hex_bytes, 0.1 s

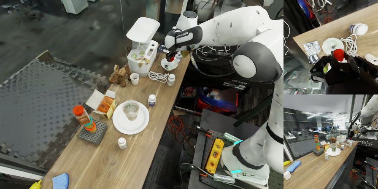R 198 706 791, -8 98 19, -68 8 -73, 40. Camera 835, 0 82 57, 100 0 0

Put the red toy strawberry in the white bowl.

7EF7E480C805805829FF9
